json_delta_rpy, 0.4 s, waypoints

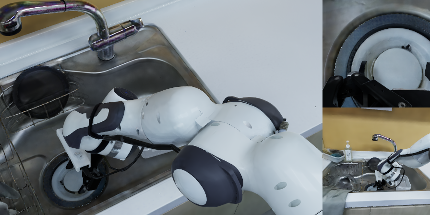R 663 303 75, -1 58 -81, 100 1 -1, 88. Camera 91 341 1153, 50 -30 -81, -51 -86 0

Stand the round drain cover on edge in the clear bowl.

{"arm": {"position": {"x": 3.6, "y": 2.2, "z": -3.0}, "rotation": {"roll": -0.1, "pitch": -0.4, "yaw": -0.1}}}
